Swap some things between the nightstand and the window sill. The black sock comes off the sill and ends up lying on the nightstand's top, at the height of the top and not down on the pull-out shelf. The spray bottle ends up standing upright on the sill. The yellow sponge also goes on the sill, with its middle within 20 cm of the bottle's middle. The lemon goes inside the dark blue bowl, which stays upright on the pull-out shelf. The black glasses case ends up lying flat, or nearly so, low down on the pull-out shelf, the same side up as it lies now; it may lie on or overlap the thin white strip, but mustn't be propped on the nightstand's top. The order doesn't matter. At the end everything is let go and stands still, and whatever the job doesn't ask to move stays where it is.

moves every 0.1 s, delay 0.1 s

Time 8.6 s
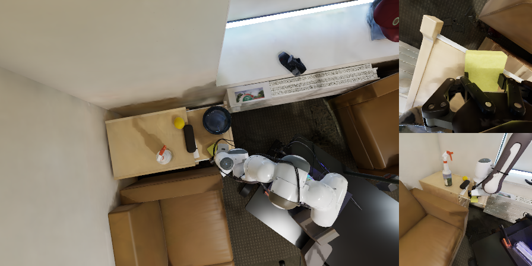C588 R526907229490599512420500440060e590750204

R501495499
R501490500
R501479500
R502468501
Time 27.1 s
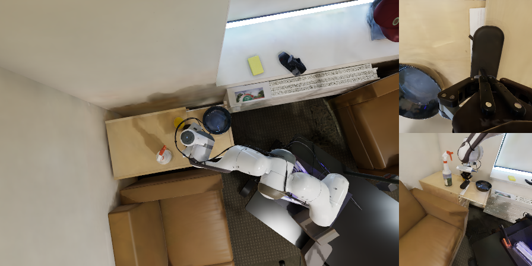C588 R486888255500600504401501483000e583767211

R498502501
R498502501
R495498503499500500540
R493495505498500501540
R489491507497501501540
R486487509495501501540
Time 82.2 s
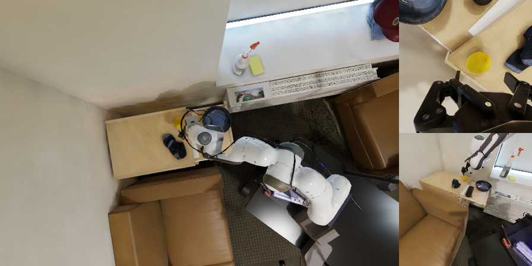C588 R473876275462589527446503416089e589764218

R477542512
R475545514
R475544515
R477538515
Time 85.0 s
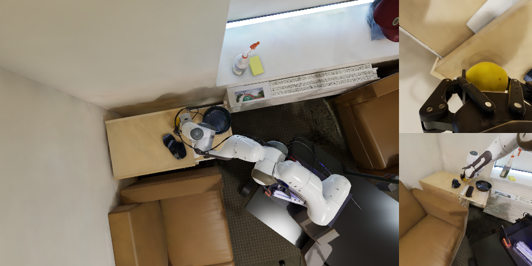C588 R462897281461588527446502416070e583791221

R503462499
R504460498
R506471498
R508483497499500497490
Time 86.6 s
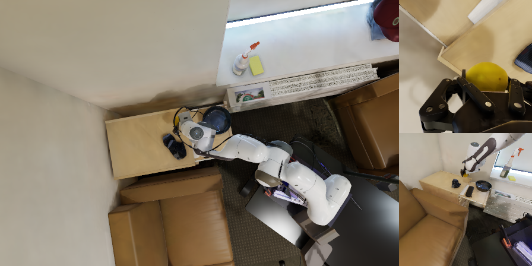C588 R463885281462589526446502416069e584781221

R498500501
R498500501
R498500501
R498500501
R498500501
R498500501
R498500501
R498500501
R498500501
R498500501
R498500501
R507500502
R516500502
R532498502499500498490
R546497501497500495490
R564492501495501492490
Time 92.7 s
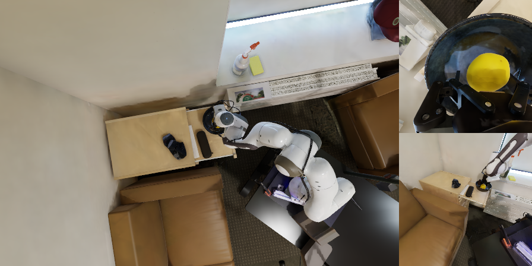C588 R525902284489599509442500419090e604759232

R506444494
R510433491
R521428482497501498500
R531426474497501498500
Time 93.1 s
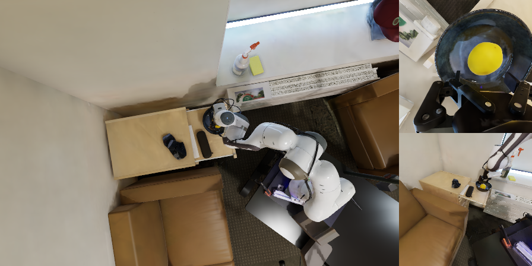C588 R524890285487599511442502419090e607752229

R539435467496501498500
R543444463496500498500
R542456464497499498500
R538465467497499498500
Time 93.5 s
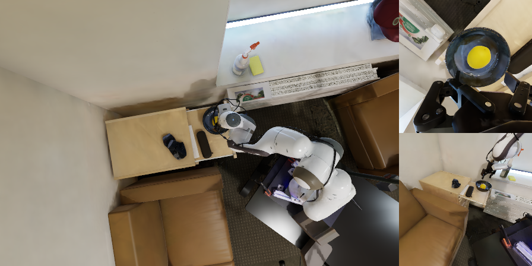C588 R531871279488599511441501419090e616737222

R529476475497499499500
R520484482497500499500
R513490488
R508493491
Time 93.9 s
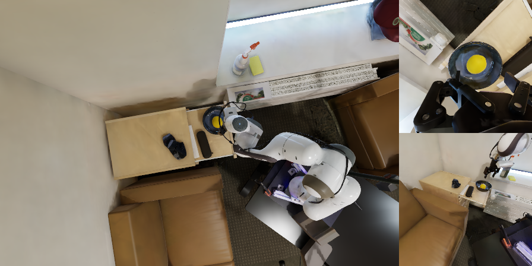C588 R537867275489599511441502419090e620731217

R505494493
R504493494
R504493495
R504494496
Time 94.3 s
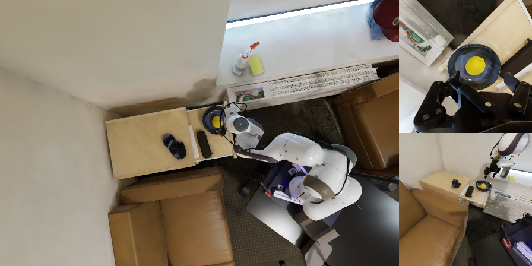C588 R538867274488599509441500419090e621730216

R503496498
R502499499
hold
hold
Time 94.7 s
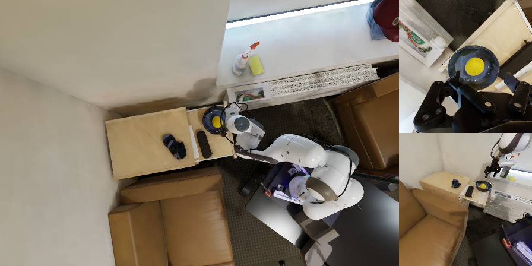C588 R539865273489599508441500419090e622729215

hold
R498501501
R498501501
R498501501
R498501501
R498501501
R498501501
R498501501
R498501501
R498501501
R498501501
R498501501
R498501501
R498501501
R498501501
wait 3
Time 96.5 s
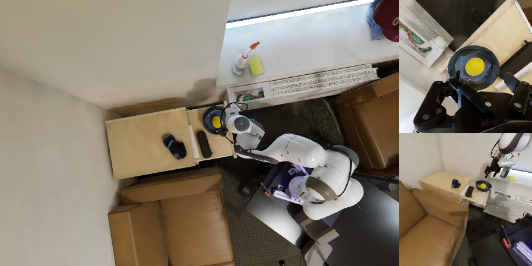C588 R539865273489599508441500419090e622729215

hold
hold
hold
hold
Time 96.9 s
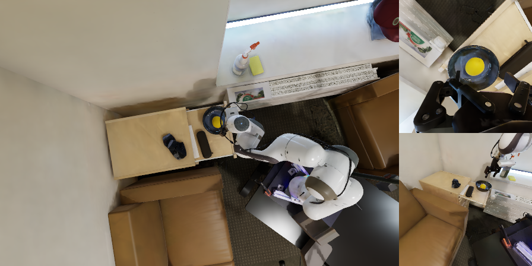C588 R538865273489599508441500419090e622730216

hold
hold
hold
hold
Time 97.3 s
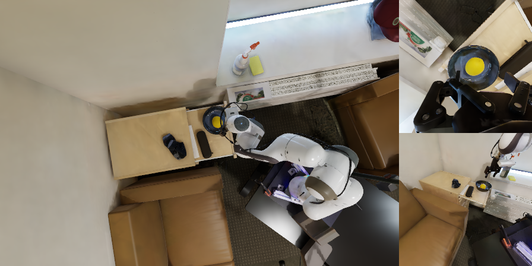C588 R538865273489599508441500419090e622730216

done
